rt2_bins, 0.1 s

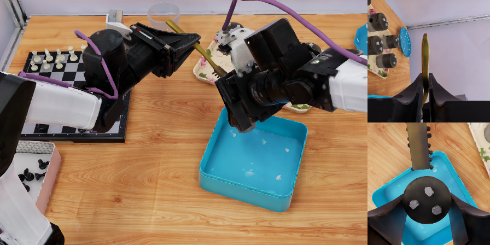R 286 -42 134, 52 44 -73, 65 -76 0, 56. L 394 61 218, 82 -58 0, -9 -13 99, 7. Camera -245 9 765, 62 8 -78, 6 -100 -5

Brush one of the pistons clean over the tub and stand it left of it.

0 128 128 128 128 128 128 136 128 128 128 128 128 128 255
